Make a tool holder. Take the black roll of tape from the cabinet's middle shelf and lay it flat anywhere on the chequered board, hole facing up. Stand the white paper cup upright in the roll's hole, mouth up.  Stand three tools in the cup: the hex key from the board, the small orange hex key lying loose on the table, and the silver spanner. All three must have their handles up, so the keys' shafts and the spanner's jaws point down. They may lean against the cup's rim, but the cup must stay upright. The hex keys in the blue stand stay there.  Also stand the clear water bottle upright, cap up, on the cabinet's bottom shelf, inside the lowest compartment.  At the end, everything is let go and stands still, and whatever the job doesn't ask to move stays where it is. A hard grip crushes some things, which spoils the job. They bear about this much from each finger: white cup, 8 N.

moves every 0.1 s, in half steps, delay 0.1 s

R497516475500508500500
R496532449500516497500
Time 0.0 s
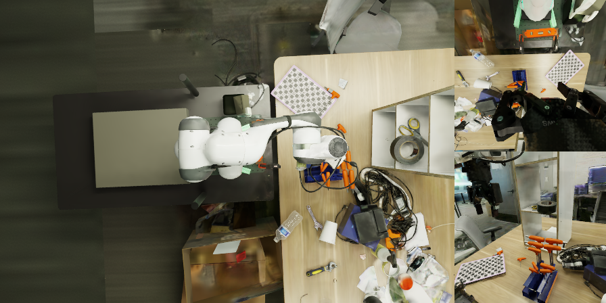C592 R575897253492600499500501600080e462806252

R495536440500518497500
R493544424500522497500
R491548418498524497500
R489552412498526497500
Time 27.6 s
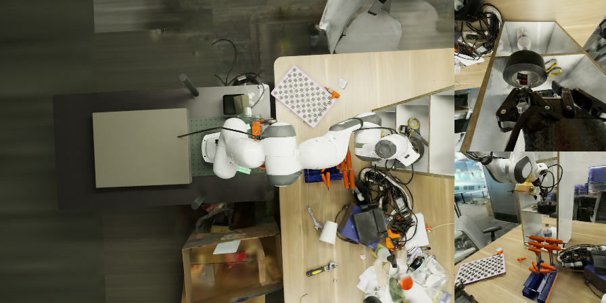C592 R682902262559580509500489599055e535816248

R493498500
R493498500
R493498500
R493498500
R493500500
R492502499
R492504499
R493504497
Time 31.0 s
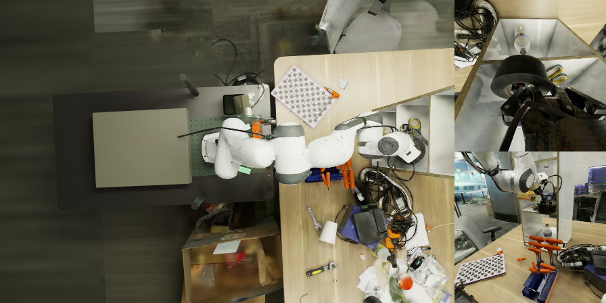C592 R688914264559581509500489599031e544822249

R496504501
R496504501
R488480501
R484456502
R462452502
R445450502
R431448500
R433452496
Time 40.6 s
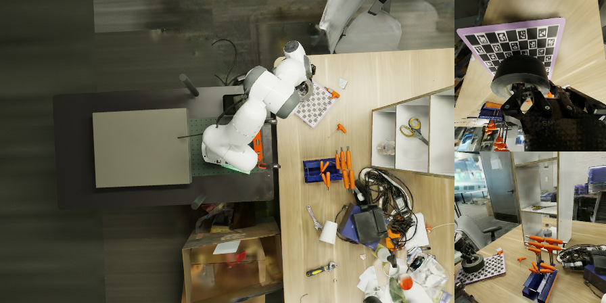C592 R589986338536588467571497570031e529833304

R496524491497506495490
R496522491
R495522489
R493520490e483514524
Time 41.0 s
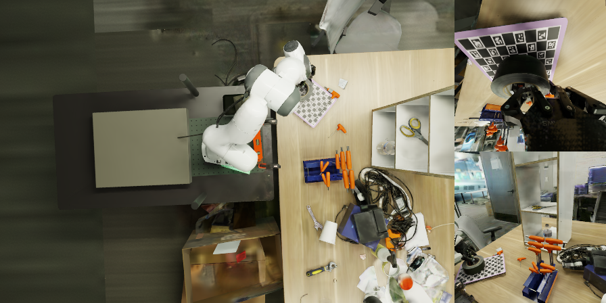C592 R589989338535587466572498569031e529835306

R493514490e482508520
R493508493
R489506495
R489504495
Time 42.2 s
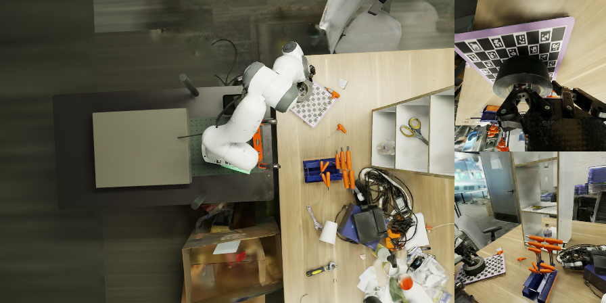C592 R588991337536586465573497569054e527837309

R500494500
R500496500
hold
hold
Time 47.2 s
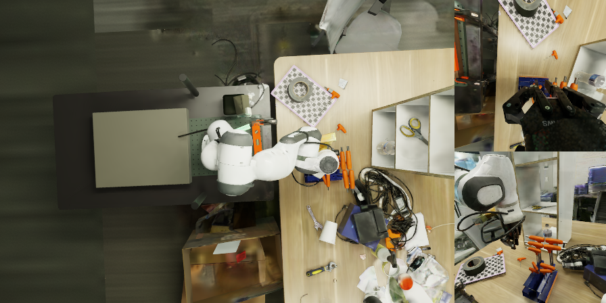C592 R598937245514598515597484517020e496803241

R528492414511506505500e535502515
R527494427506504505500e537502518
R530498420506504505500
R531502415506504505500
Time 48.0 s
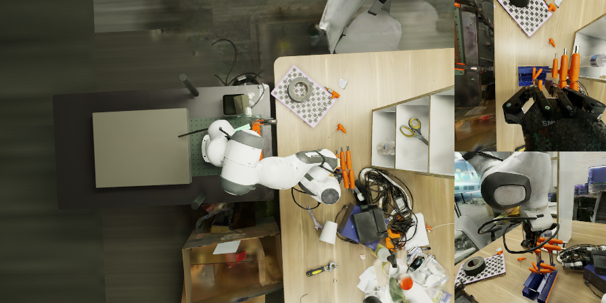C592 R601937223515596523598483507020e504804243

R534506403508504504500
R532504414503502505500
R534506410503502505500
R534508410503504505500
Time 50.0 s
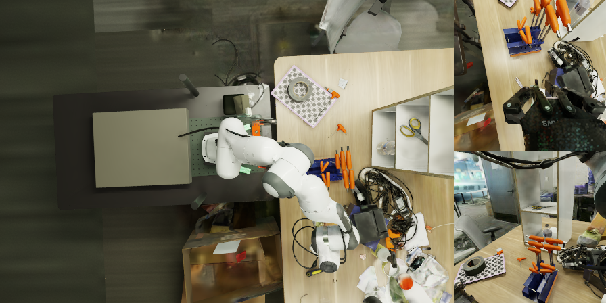C592 R609946165522590538597483483020e544826232

R541538415512504499500
R537534430510502500500
R535538429510504500500
R535542429513504501500
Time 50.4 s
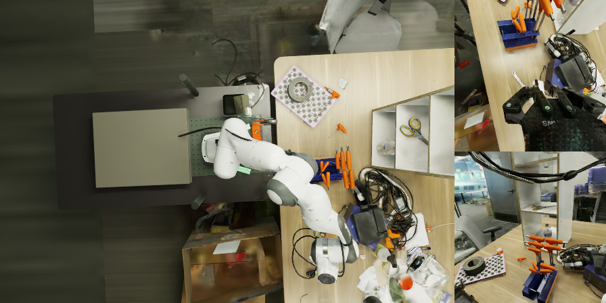C592 R610949153525588540596482478020e548835223

R538546422514506500500
R536542436513506501500
R533550435513508501500
R535554439514508502500
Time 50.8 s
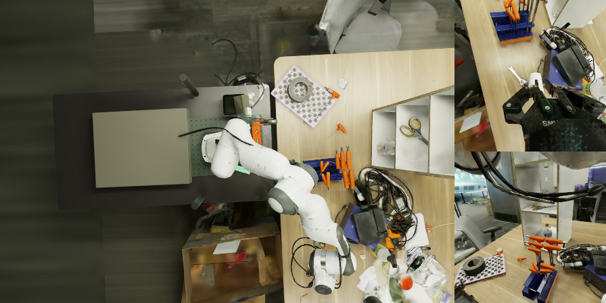C592 R611954142529586542594481473020e549844214

R535554441516508501500
R534554447516508501500
R529554458513508501500
R528550470513506501500
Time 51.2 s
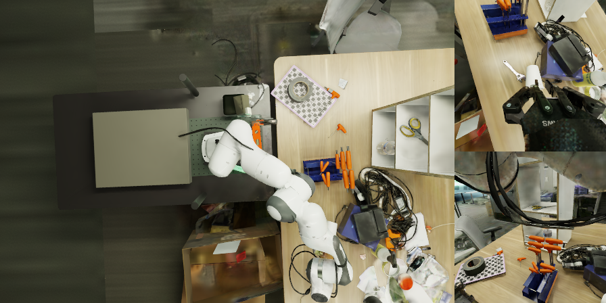C592 R613960133533583544592481466020e549853206

R528544485511506502500
R529536492510504500500
R528532498508502501500
R526528502510502500500
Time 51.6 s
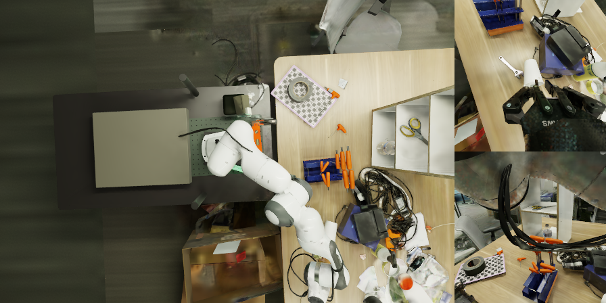C592 R613965128536582545590481462020e547860201

R524526503510502500500
R521526502510502500500
R520526503508502501500
R520522508508500501500
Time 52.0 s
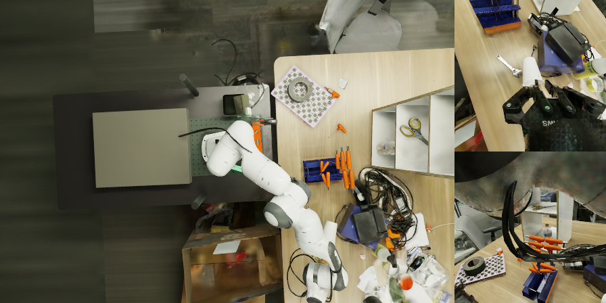C592 R613967127537581545589481459020e547863199

R521516512508498501500e494530485
R522514514508498501500
R519512513507498503500
R514512512506498505500
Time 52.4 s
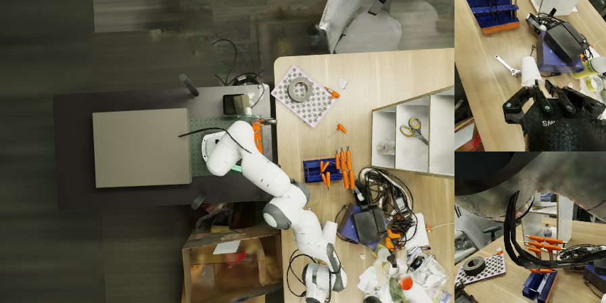C592 R614967127539580546589480459020e546864198

R514512512505496507500
R511512512503496505500
R507510507502496503500
R502504503
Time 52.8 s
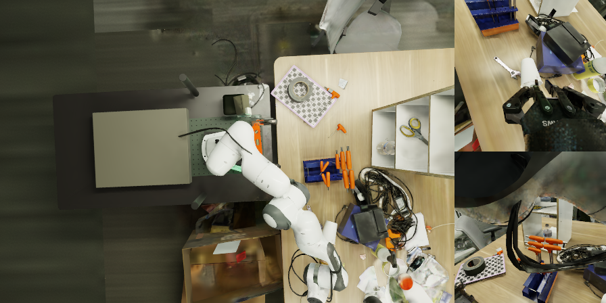C592 R616969128537580547589482459020e546866197

hold
R496496498
R497496500
hold
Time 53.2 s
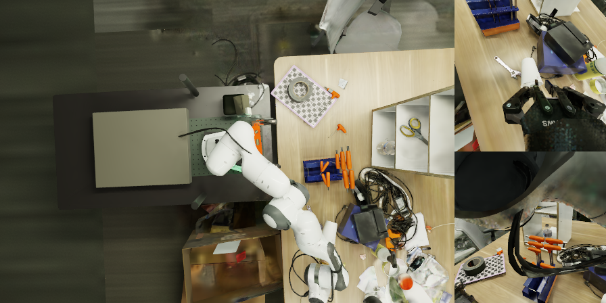C592 R616969128537580548590483459020e546867197

hold
R501498504
R501498504
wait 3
R498520494
R495544486
R492566479
R493586469
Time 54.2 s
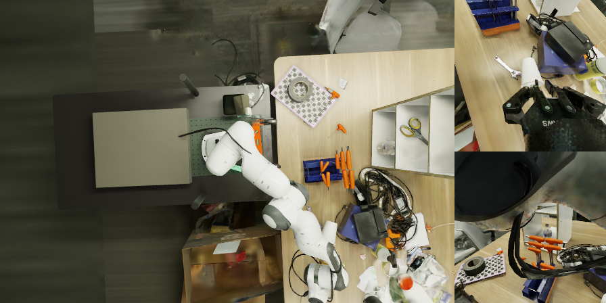C592 R615973128536579549590484459020e545871195

R496594463
R500596458
R511578480
R522556499
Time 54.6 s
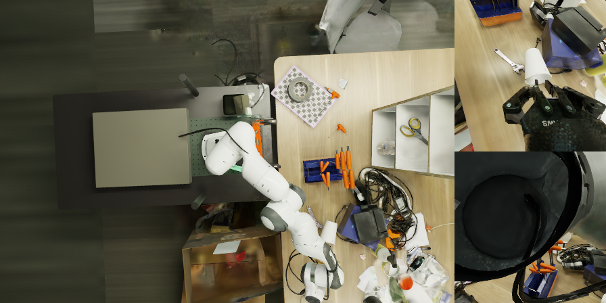C592 R613984126534580549591485460020e544877193

R525532514
R528514526
R530494540
R528482551
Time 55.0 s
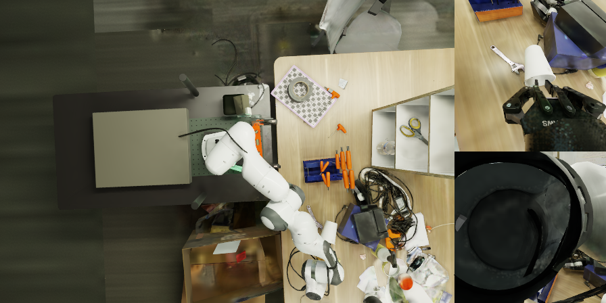C592 R616987130534580550591485461020e546878195

R525462560498504497500
R523448564497504495500
R518442568497504495500
R515444570497504495500
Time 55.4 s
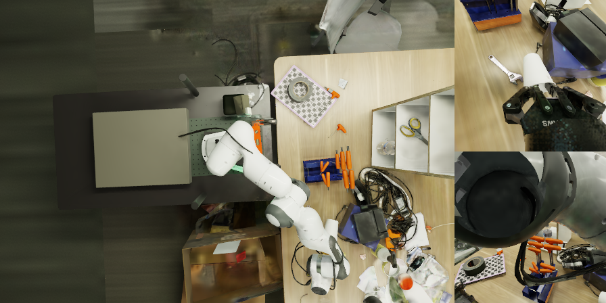C592 R621981139534580550591486461020e550870200

R511452575497504495500
R510460576497506495500e513404557
R508468577497506495500e509410557
R510472581497506495500
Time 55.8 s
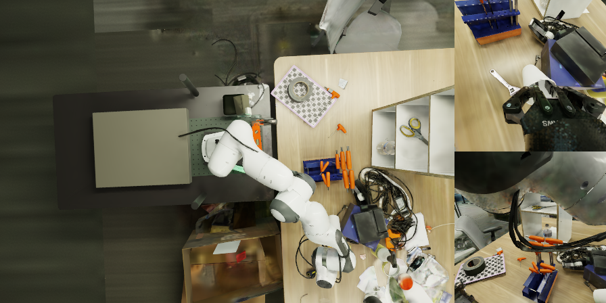C592 R625976149534580550591486461020e553861207

R509474582497504495500
R510474581497504495500
R511478578497504495500
R512480572497504495500
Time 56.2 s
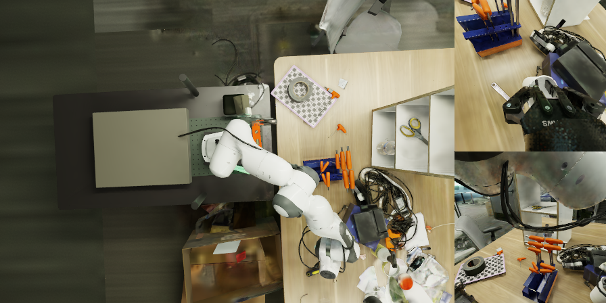C592 R628973162533580550591486461020e554853214

R505464545497506495500
R498446521497506495500
R490426490497508495500
R481414467497508495500
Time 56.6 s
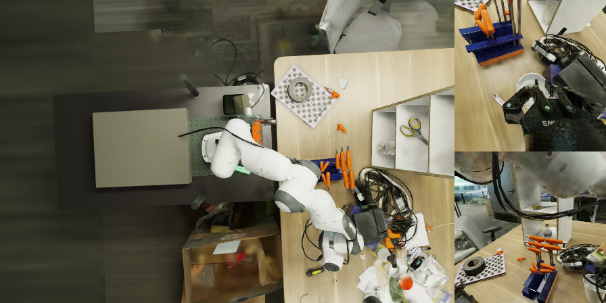C592 R630969167534580550591485462020e554847218

R478432469498508497500
R478456483
R482480495
R484496502
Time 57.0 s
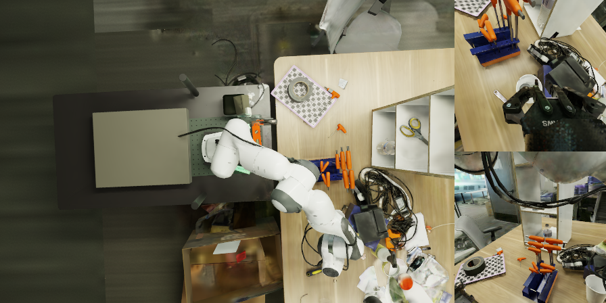C592 R629960163537580548590482460021e551843218

R486500500
R487498499
R492496499
R493494497
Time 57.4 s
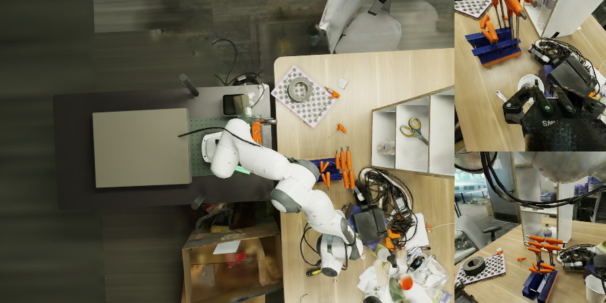C592 R628961164537580548590483460021e551842218

R496494498
R499496498
hold
hold
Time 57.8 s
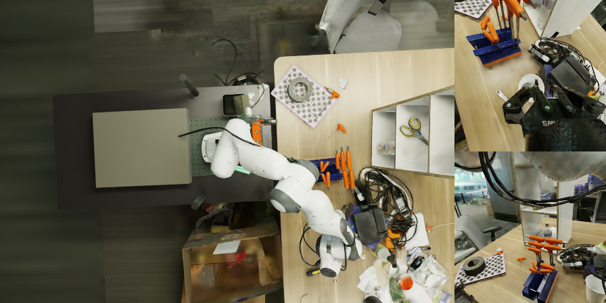C592 R627960163537580548590483459021e551842219

hold
hold
hold
hold
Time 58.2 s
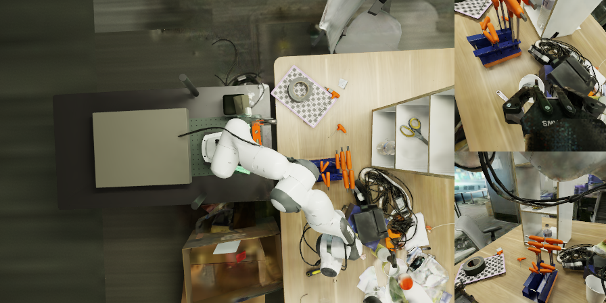C592 R627960163537580548590483459021e551842219

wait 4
R480502489506508501500
R458504478513514501500
R435508467520524498540
R422510459528532495540
R440506467524528493540
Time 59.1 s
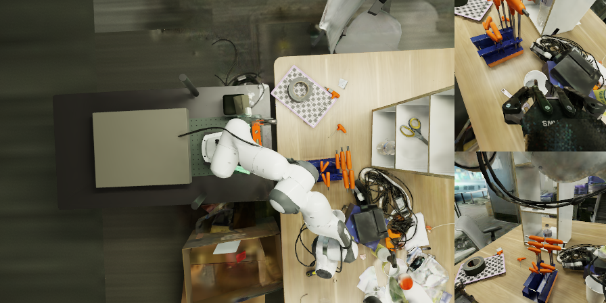C592 R617962159540577550585489449036e549842215

R446516465525532490540
R457528467525534490540
R474528477520528491531
R487552478520528491522
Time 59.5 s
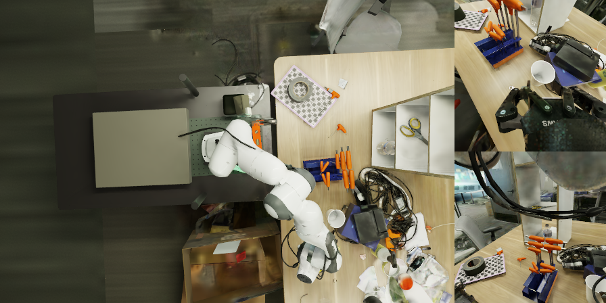C592 R608966154548571550577493436071e546843210

R501566480520528491514
R507572483520528491505
R518572487522522487500
R528560490522518482500
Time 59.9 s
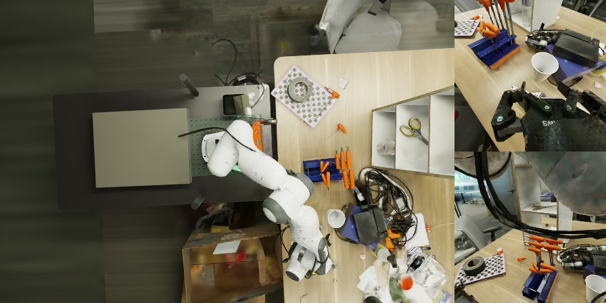C592 R606974153555567550569498428080e546848206

R537548491521512481500
R538538488516508481500
R537530486515506482500
R531518485510506486500
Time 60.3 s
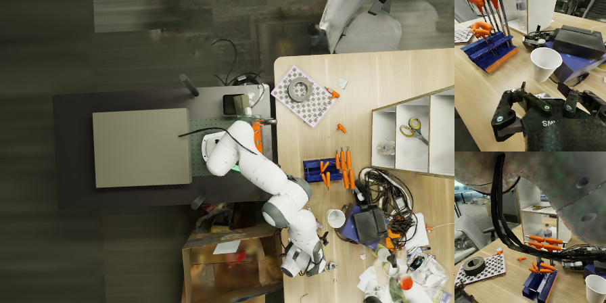C592 R608981155560560553566501425080e546855201

R530514486511504485500
R532510490510504483500
R533510491512504482500
R531512493513504481500
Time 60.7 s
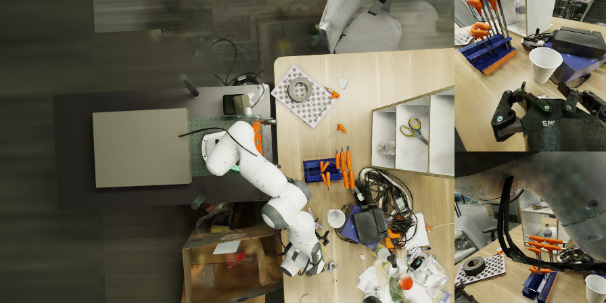C592 R610983155563555555565502424080e545859199

R529512492512502482500
R525510487508502484500
R521506485505502487500
R520502483504504488500
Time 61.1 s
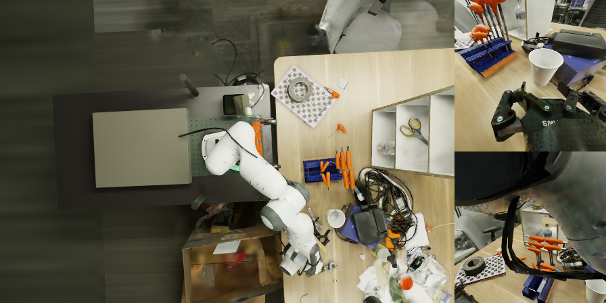C592 R611984156564551558566503425080e545862197

R518500485503504490500
R518498485503504490500
R517498486503504490500
R514502488501504492500
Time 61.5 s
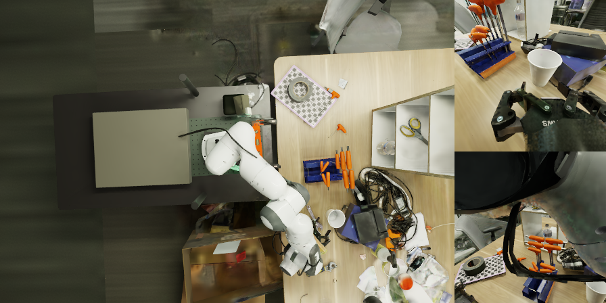C592 R613984156565549558565502424080e544863196

R509504491501502494500
R504504495
hold
hold
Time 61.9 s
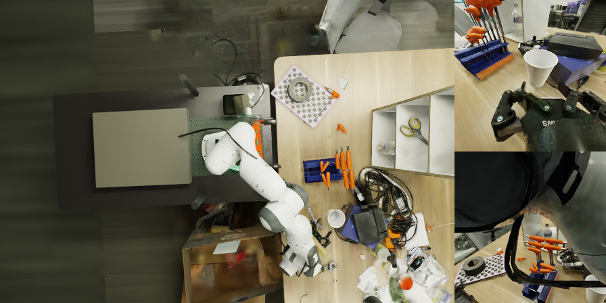C592 R614984154567547557564501423080e544865195

hold
hold
hold
hold
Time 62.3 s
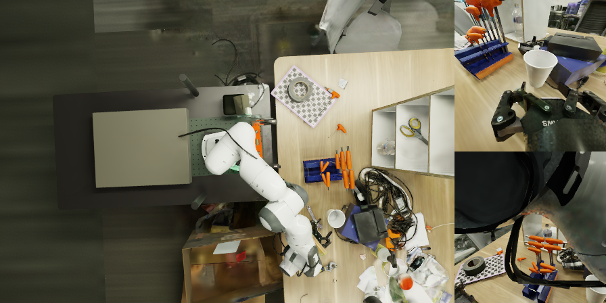C592 R614984154567547557565500424080e544865195

R512510514
R526518526
R539526534
R543532536
R542534532
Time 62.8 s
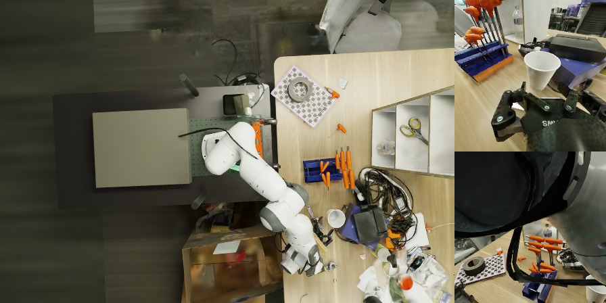C592 R618986158568545558565501424080e545866196

R540534528
R537532525
R536532523
R534520520
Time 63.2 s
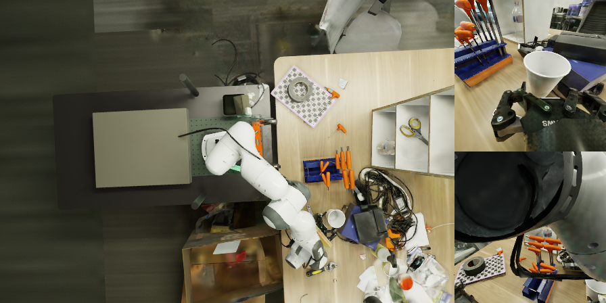C592 R623990163568545559565501424080e547869197

R533510519
R521486509
R514466502496502505500
R506446498496502505500
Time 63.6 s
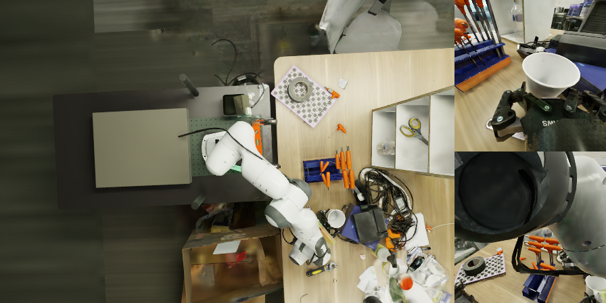C592 R627989166568544559566500425080e549868199

R500430497496504505500
R496416501497504507500
R489406505499502508500
R486400512500502510500
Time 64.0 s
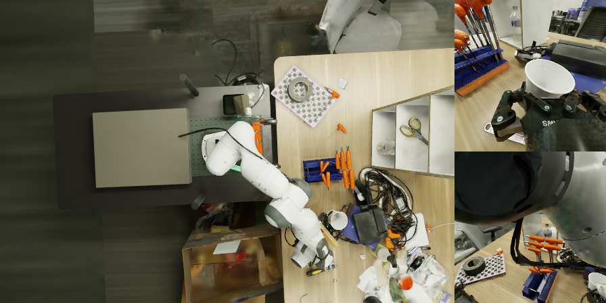C592 R629981164569544557565497424080e548863200

R481396518501500512500
R477422523502500510500
R476450524502500510500
R473474524502500510500
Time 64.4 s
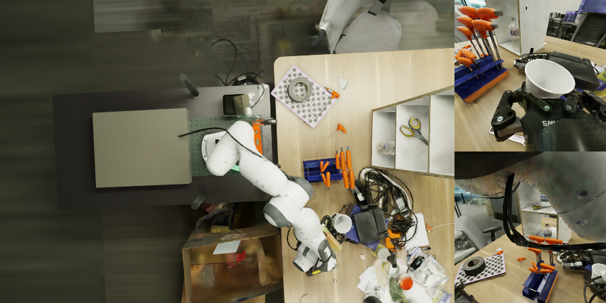C592 R630969163570544556564497423080e547856202

R473490524502498510500
R476494522502498510500
R479492519502498510500
R484488516501498509500
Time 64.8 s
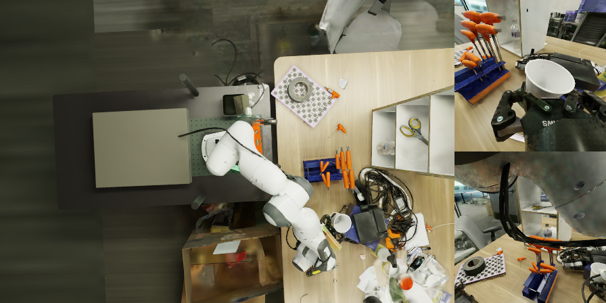C592 R628970165569545557564499424080e547853203

R490488510499500506500
R495490503
hold
R498504497
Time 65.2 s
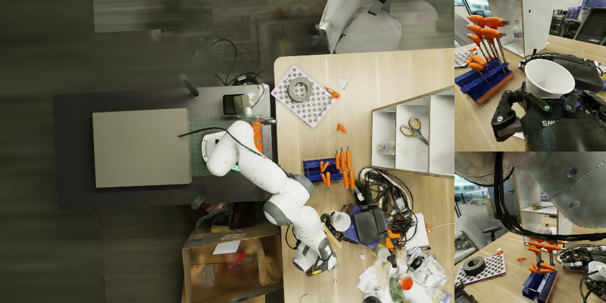C592 R627967166567546558565501424080e547851205

R499510496
R502510496
R505506497
R505504497
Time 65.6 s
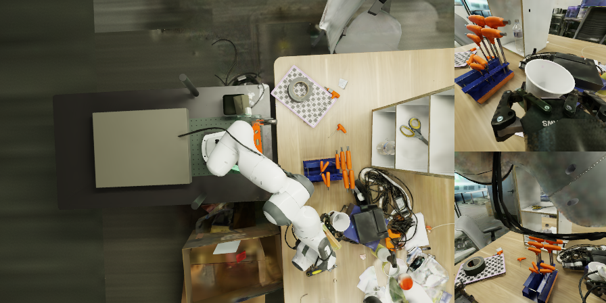C592 R626968166567547557564501423080e546850205

R506504498
R506504498
R506504498
R506504498
R505502497
R504502495
R504502495
R502502496
R502504496
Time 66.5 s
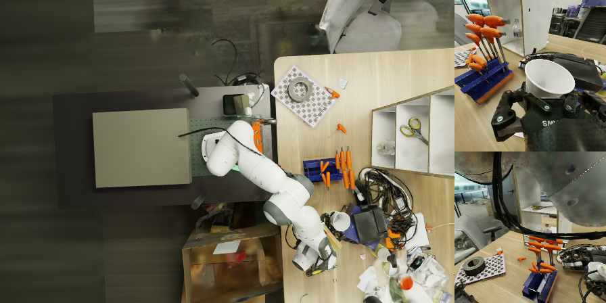C592 R627968166567547557564500424080e547850205

hold
hold
hold
hold
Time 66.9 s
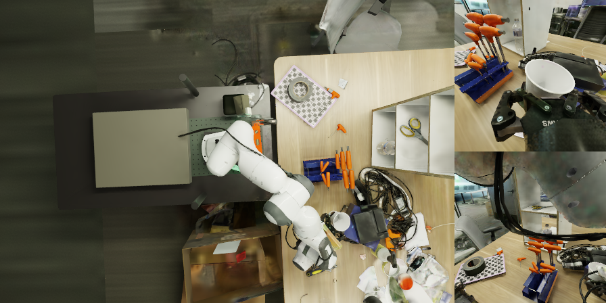C592 R627969166567547557565500424080e547851205

R499496498
R499496498
hold
hold
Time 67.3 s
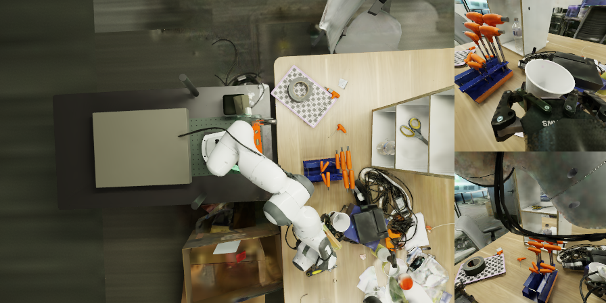C592 R627969165567547557564500424080e547851204

R501496502
R501496504
R478484518502496499500
R454474532502494499500
R447470535501494502500
R427460549501492502500
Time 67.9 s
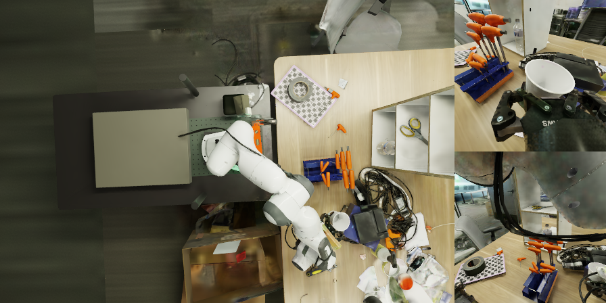C592 R624968167567546558566500425080e546849205

R415452557500490503500
R407446566500488503500
R421452558500490503500
R421450565501490504500
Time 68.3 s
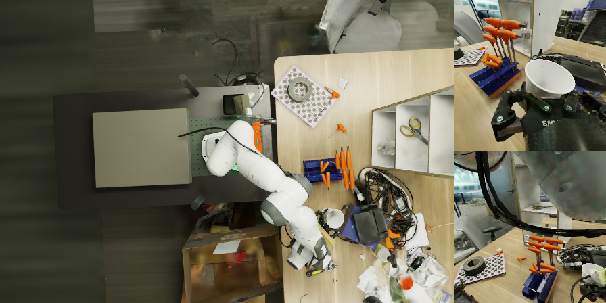C592 R615963173565546561569499427080e543842207

R420452574501488504500
R414452583501486504500
R427458571500488503500
R430456574500488503500
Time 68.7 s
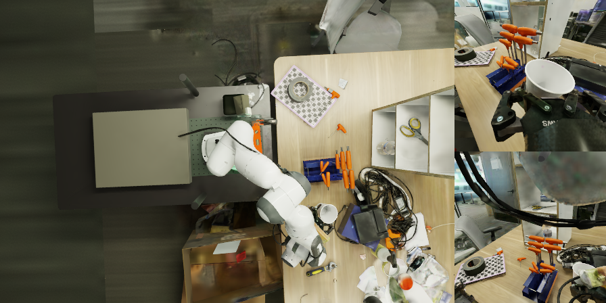C592 R607959180561546564572500431080e540836210

R429456579500486503500
R424454590500486503500
R436460577500488503500
R438460583500488503500
